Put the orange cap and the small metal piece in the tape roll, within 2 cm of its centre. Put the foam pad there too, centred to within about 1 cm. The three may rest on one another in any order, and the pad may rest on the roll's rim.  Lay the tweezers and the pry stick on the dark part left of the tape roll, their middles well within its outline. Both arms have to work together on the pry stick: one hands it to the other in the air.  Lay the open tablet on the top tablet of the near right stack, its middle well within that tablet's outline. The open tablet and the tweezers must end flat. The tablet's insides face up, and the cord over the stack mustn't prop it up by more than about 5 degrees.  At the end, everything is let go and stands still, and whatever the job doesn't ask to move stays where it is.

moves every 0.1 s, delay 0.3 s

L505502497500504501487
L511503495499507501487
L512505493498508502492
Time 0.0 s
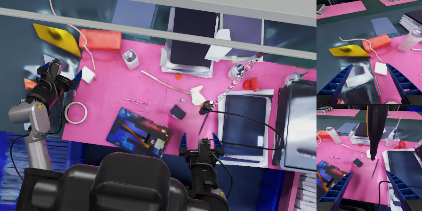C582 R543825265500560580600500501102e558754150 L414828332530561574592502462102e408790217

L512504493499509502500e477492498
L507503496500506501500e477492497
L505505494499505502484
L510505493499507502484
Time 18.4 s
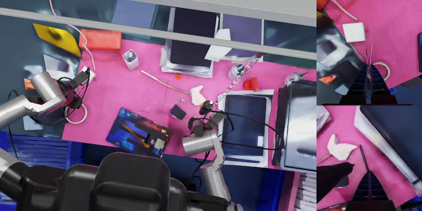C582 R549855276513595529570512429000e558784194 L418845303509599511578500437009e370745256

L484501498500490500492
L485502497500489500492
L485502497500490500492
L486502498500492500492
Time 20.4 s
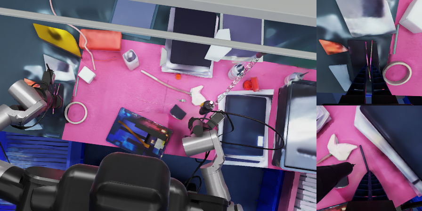C582 R549855276513595529570512429000e558784194 L394851301501599514600501490021e365743247

L503501499
L503501499
L502501499
hold
L501496500
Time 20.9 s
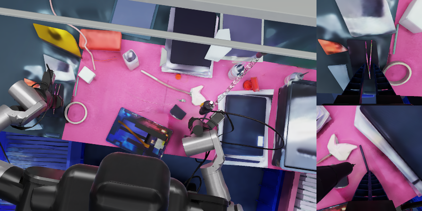C582 R549855276513595529570512429000e558784194 L394851300501599514600500490023e365744246

L501491500
L498488500
L494488501
L495489501
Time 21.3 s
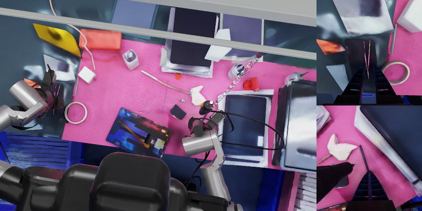C582 R549855276513595529570512429000e558784194 L396850300503599514599499490023e365743246

L496490501
L496491501
L495492501
L495492501
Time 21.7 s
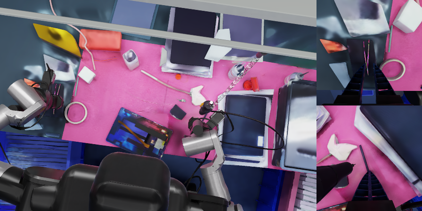C582 R549855276513595529570512429000e558784194 L396847300502599514599499490023e364740246

L495493501
L496493501
L496493501
L496493501
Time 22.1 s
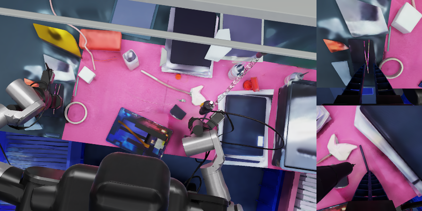C582 R549855276513595529570512429000e558784194 L396844300502599514599499490023e363739246

L496493502
L496493502
L496493502
L495493501
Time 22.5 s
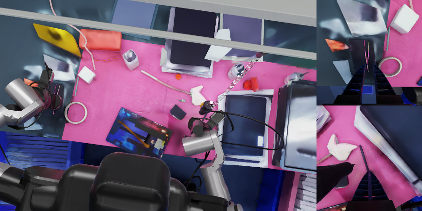C582 R549855276513595529570512429000e558784194 L396842300502599514599499490023e363737246

L496493501
L496493501
L496495501
L495497502
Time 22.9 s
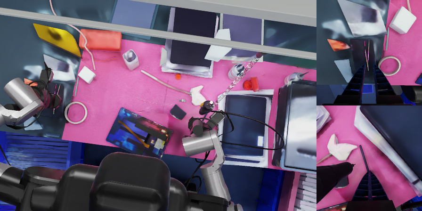C582 R549855276513595529570512429000e558784194 L396840300502599514599499490023e362736246

L496498501
L496498501
L496498502
L495498502
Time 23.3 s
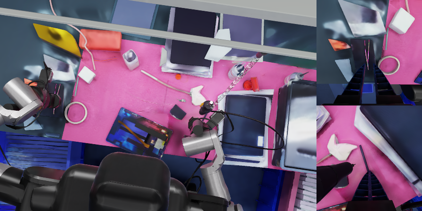C582 R549855276513595529570512429000e558784194 L396840300503599514599499490023e362735246

L497499501
L498499500
hold
hold
hold
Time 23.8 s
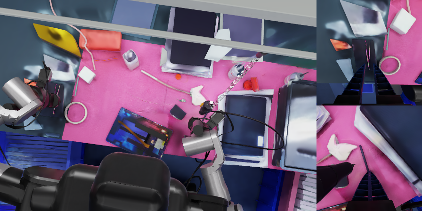C582 R549855276513595529570512429000e558784194 L395839300502599514599500490023e362734246

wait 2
R499501499500500501523
R499500499500500501523
R499500499500500500518
R500499501
R499501502
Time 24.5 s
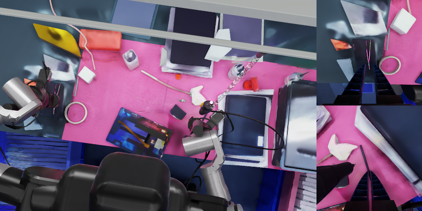C582 R548855276512595529570513430020e558784194 L395839300502599514599500490023e362734246

R500502502
R501502502
R501502500500500501477
R501502500499500501477
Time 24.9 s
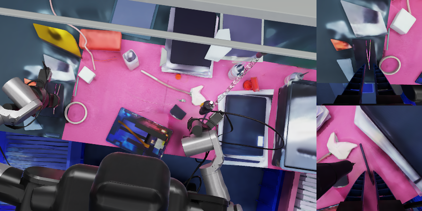C582 R548855276513595529570512430023e557784194 L395839300502599514599500490023e362734246

R500500500500500500489
R500500500500500500494
R500500500500500500494
R500500500500500500494
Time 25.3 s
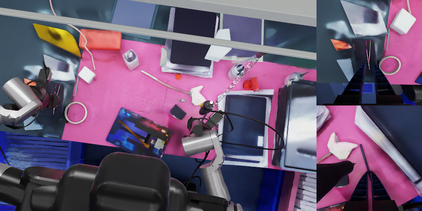C582 R547855276512595529570512430007e557784194 L395839300502599514599500490023e362734246

hold
R496499496502500502494
R491498492504500504494
R491497489504500505494
R492494490504500504494
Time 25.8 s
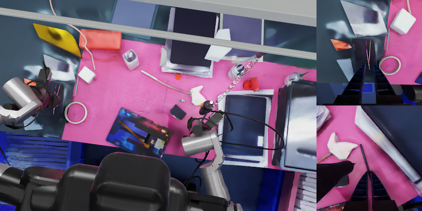C582 R547855276511595530570514430007e557784192 L395839300502599514599500490023e362734246

R494492492504500503494
R494491492504501503494
R496493494
R497493493501501501494
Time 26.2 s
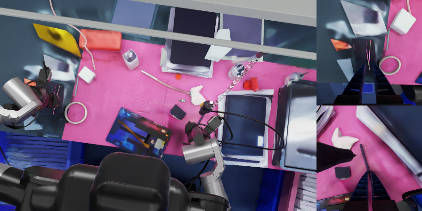C582 R543853272505593535569522431007e557782185 L395839300502599514599500490023e362734246

R496491492500502502494
R495491489500503502494
R496490490500503502494
R495491489500503503494
